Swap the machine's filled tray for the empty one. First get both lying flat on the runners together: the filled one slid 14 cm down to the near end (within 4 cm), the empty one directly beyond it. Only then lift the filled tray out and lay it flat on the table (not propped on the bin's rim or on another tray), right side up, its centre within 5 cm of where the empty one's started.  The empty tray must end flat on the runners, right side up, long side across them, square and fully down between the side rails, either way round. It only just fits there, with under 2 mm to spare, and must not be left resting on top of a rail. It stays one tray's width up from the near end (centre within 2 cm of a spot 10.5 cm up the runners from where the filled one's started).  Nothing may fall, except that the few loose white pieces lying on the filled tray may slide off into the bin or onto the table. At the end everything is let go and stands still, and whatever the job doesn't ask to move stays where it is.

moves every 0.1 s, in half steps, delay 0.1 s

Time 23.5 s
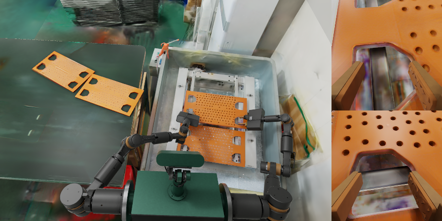C559 R628807416434569530530487595042e657775322 L545808433526561575595498468040e458741351

R496502502500500498530 L496512504500500498532
R494504502500502498530 L494512504500500498532
R492504500500500498530 L492508504500500498532
R490502500500500500530 L488504503500500500532
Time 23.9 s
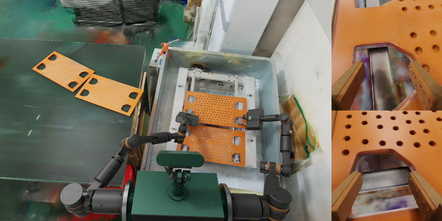C559 R628808417436570530530487594042e656775322 L545810434528561574595496468040e457742351

R492502502500500500530 L490502502500500500532
R494502502500500500530 L492500504500500500532
R496508500500500502530 L496500502500500502532
R498514500500500504530 L498502500500498504532
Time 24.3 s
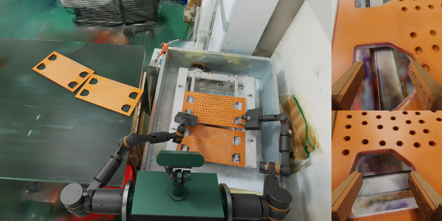C559 R626808417435570530530487595042e656775322 L543811434528561574595496468040e455742352

R500514502500500504530 L500502500500498504532
R502512500500500504530 L502502500500500504532
R502508500500500502530 L502502500502500502532
R502506500500500502530e508494498 L502502500502500500532
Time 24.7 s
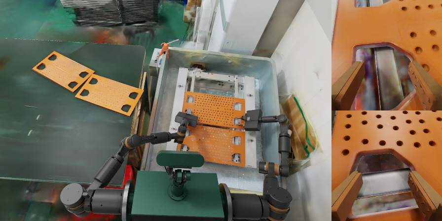C559 R626811417434568531530487594042e655776322 L543811434526562574595499468040e457742351

R502502498498500502479e508494498 L500500500500500500481
R502502498498500500479 L500500500500498500481
R500498500500500500483 L500498502500498500485
R500502498498500500494
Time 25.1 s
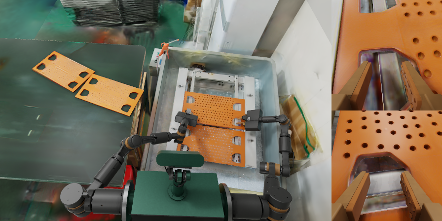C559 R627811417433567531530486594027e656775322 L543811435525561575595499470025e457742351

hold
hold
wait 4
R500478498 L500478496
R500454494 L500454492
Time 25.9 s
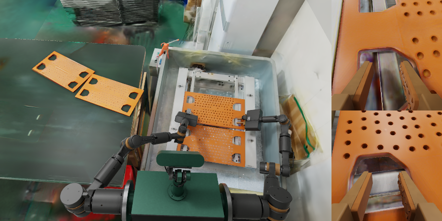C559 R627810417433567531530487594023e656775321 L543810434525561575595499470024e457741351

R494464456500490498500 L494464454486496503500
R490480420500478494500 L488478418474492507500
R487502402498474492500 L489496402468492509500
R487516392498472492500 L491512392464490508500
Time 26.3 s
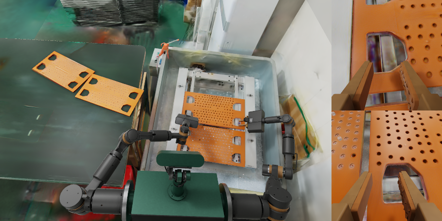C559 R625803406431569523520487597023e660776317 L540805422518572567597499474024e455733354

R487524394498472494500 L491516394464490508500
R487522402498474494500e525510445 L491514400468492507500
R491516428498482494500e524504457 L495510428476494505500
R498512450498488496500 L498508452484496505500
